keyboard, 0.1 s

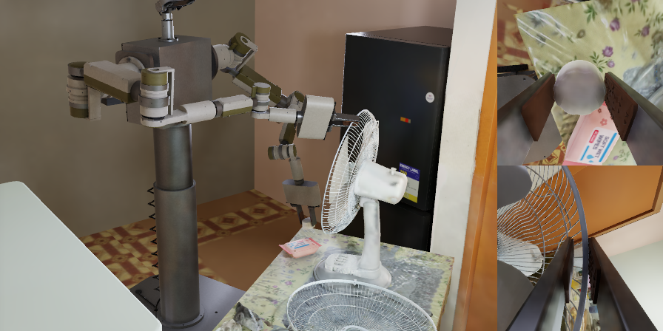R 325 475 1696, 99 11 9, 14 -89 -43, 12. L 230 963 2008, 23 97 3, 76 -16 -62, 46. Camera 1042, 0 34 94, 100 0 0

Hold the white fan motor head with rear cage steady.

R> x12 L> f3 w2 q2 j3 x45
